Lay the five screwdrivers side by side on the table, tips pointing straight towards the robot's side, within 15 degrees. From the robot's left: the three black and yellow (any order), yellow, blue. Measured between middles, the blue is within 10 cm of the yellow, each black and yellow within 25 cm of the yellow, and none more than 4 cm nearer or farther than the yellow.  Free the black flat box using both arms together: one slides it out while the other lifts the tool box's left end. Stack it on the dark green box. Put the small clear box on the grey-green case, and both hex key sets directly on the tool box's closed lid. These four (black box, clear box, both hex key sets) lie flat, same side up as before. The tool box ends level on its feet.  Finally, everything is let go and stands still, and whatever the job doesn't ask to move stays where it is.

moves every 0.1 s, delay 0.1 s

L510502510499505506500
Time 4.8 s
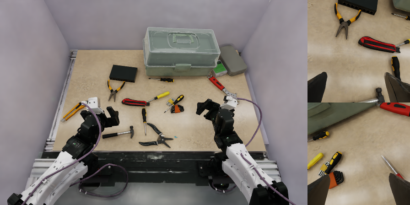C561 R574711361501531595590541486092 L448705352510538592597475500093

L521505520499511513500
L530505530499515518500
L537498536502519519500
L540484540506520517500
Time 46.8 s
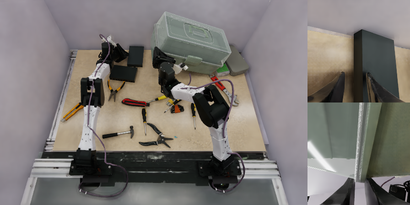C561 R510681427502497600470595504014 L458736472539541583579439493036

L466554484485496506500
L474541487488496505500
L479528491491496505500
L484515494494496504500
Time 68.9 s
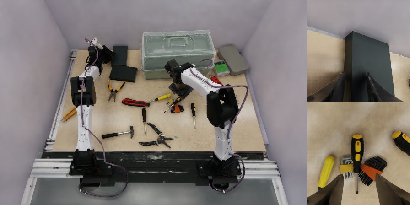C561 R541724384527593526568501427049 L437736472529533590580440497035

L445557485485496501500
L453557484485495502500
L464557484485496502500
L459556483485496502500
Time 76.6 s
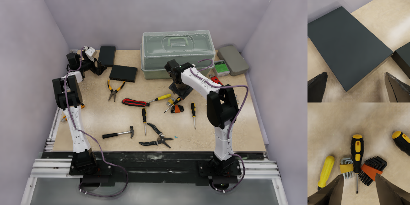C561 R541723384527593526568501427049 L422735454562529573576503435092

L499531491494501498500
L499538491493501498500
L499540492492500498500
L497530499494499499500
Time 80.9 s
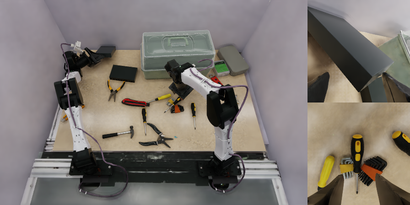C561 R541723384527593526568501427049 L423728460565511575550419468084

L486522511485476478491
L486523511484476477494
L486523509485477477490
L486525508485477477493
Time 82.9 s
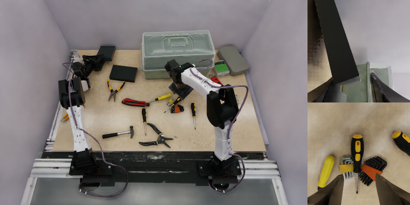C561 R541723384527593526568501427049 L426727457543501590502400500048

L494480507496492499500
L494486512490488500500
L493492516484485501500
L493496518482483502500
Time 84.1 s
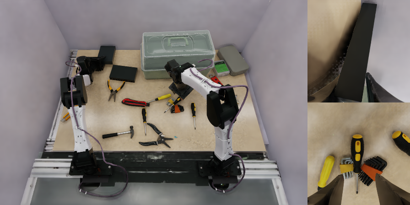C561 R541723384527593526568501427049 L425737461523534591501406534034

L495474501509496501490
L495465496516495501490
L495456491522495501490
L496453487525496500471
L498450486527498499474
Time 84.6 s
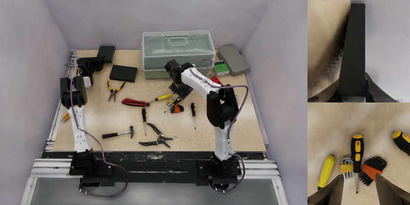C561 R541723384527593526568501427049 L424735459518524595501403525028

L500439487531500499474
L501437492529501500474
L500436498526501500490
L500439501523501501490
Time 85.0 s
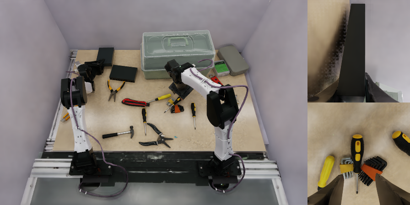C561 R541723384527593526568501427049 L424733456517514598500401514028

L500446500519501500490
L500451500517502500490
L500454500515502500490
L500456500515501501490
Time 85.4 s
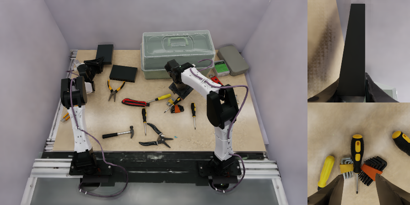C561 R541723384527593526568501427049 L424730456517509598499400509028

L500460499513502501490
L500464499511501501490
L500470499509501501490
L499479500507500501490
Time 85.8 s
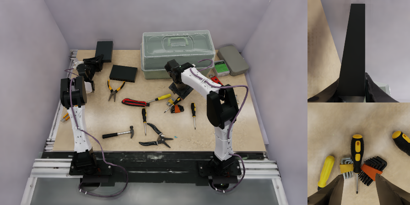C561 R541723384527593526568501427049 L425722456518501598499400501028

L498491500503500501490
L498504500
L498512501497499500490
L498512501497499500490
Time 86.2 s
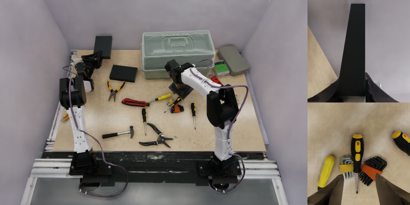C561 R541723384527593526568501427049 L425717456519495598500400495028

L499512501497499500490
L499512501497499500490
L499511501497499500490
L499511501497500500490
L499511501497500500490
L500510500
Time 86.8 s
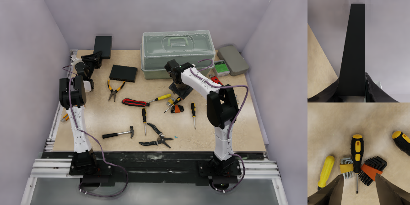C561 R541723384527593526568501427049 L425717456518496598500400496028

L499508500
L500507500
L500506500
L500506500
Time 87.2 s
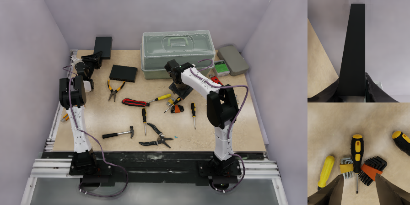C561 R541723384527593526568501427049 L425718456518497598499400497028

L509507488499503500490
L518508476498506500490
L520507472498506500490
L527497467500509501490
L532477467505511502490
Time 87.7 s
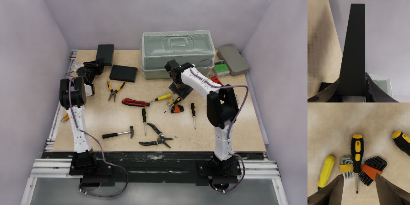C561 R541723384527593526568501427049 L427731448520508598498400509027

L531461473509510502490
L534452471512511502490
L538453470512513502490
L536459471511512502490
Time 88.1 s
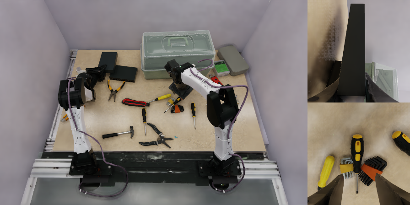C561 R541723384527593526568501427049 L432731439526510596498401511027

L538466468509513502490
L538470466508513502490
L533471469508512501490
L535475469507511501490
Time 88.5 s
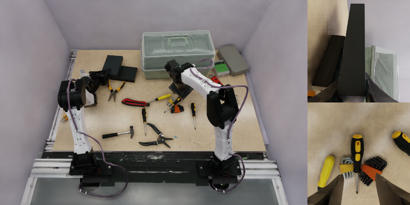C561 R541723384527593526568501427049 L440730429534511593499401512027

L537479471507511502490
L533487476506509502490
L529493483505507502490
L520497490504505501490
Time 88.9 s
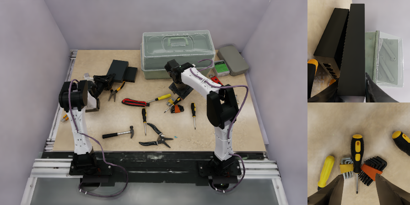C561 R541723384527593526568501427049 L447731423540511591500401512027

L513503493503504501490
L509505495502503501490
L509508495501503501490
L510512495493503504514
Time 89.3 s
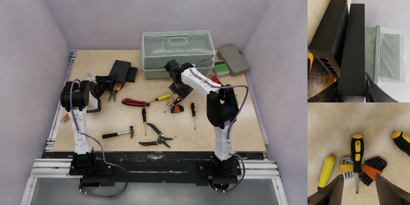C561 R541723384527593526568501427049 L448732422541510591501401510027

L510515496486503506505
L510520496478502508535
L510525495471502510527
L510529494469502510532
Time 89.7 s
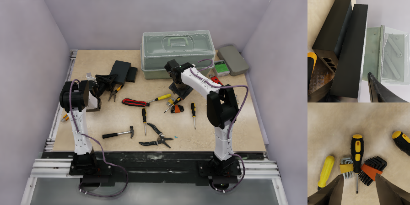C561 R541723384527593526568501427049 L449730423541517590506401516061

L510543491466502510512
L509545488467501510517
L509550485466501510511
L508548482470501508508
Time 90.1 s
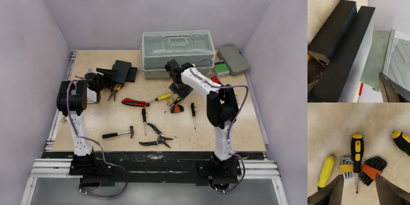C561 R541723384527593526568501427049 L450731426539534586514406531081

L507549478473501506500
L503546470472501506500
L500544463470500506500
L497542457466500506500
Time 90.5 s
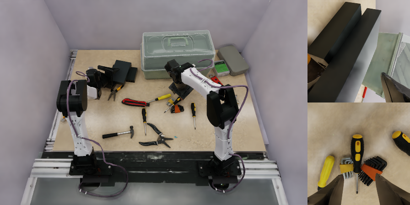C561 R541723384527593526568501427049 L450733426537542583518409539081

L495539453465499506500
L495533450467500505500
L494527449471500505500
L495507454478502505500
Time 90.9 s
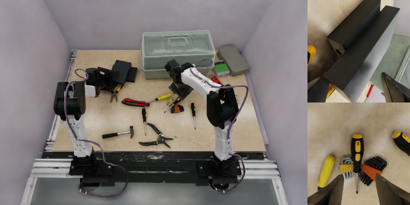C561 R541723384527593526568501427049 L448735420533557575521418553082

L496489460485504505500
L498475465490506506500
L500469468492507506500
L501469470493507506500
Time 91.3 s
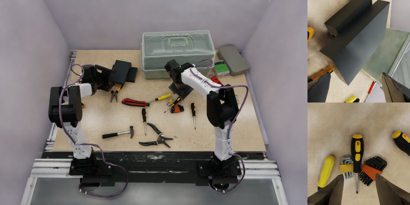C561 R541723384527593526568501427049 L446722416532558575526419552082

L502468473493508506500
L502483477492506504500
L503497479490505502500
L504513479488504500500
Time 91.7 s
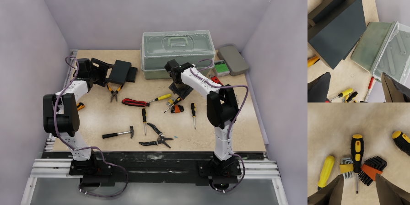C561 R541723384527593526568501427049 L445709414532555577533417546082

L504522479486503500500
L504520481487503499500
L504519483488503499500
L504517484489503499500
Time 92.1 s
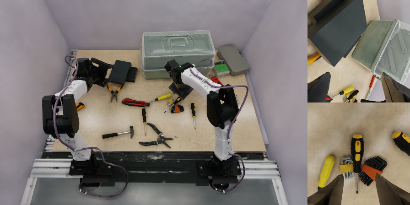C561 R541723384527593526568501427049 L446711412533558574533419549082

L503514487491502499500
L502511490493501500500
L501508493494500500500
L500506496496500500500
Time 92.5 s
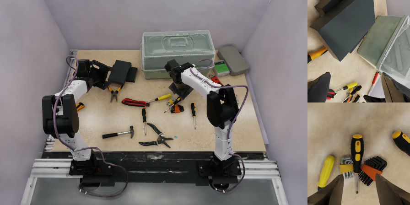C561 R541723384527593526568501427049 L446713409534563570534423553082

L500503499
hold
hold
hold
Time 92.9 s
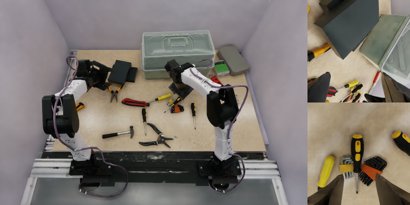C561 R541723384527593526568501427049 L446714409534564569534424555082

hold
hold
hold
hold
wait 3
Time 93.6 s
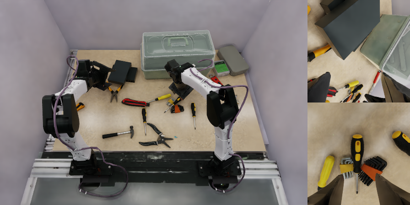C561 R541723384527593526568501427049 L446714409534565568534424555082

hold
R505512507
R510524515
R510524514
R509533513
R505538509
R500540507
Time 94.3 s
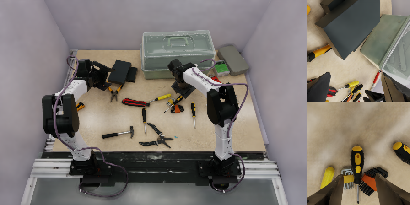C561 R545729387528592526567501426049 L446714409534565568534424555082

R499540506
R499535505
R498529505
R498521505
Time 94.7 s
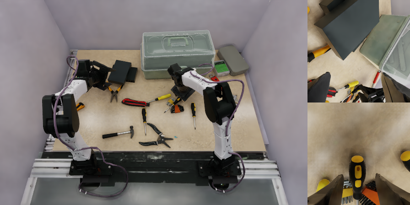C561 R545737388528593526568500426049 L446714409534564569534424555082

R498516504
R499513502
R500512500
R500511499499499499460
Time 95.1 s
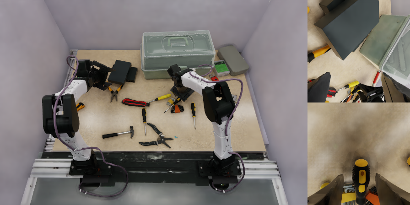C561 R545738389527592527568502426049 L446714409534564569534424555082

R501509499499499499460
R501508499499499499461
R500507499499499499474
R501506499499500499474
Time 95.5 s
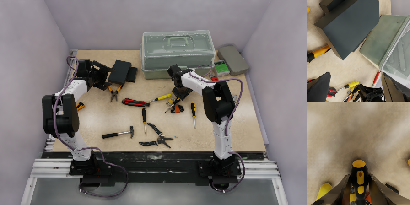C561 R545739389527592527568502427027 L446714409534564569534424555082

R500506499499500499473
R500506499
R500506499
R500492499
R501478498
R501464498
R500450499
R500455501
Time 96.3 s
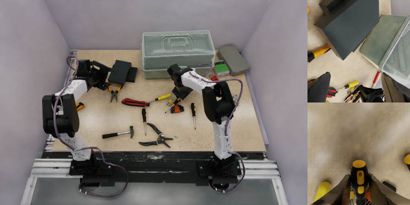C561 R545735389528593525568499427027 L446714409534564569534424555082

R500463500
R501473498
R501475498
R500475501503500501490
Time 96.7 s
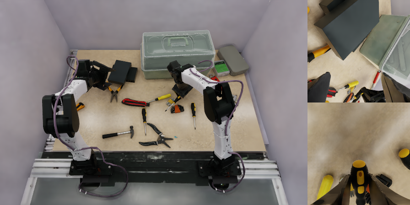C561 R545732388529593523568497427027 L446714409534564569534424555082

R499475503504500502490
R498476503504500502490
R498479504504500502490
R499487503503500501490
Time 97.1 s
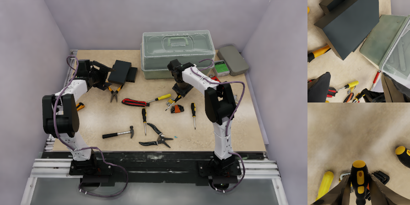C561 R545727389528593526568500427027 L446714409534564569534424555082

R500497501
R501505499
R501507499
R501507499
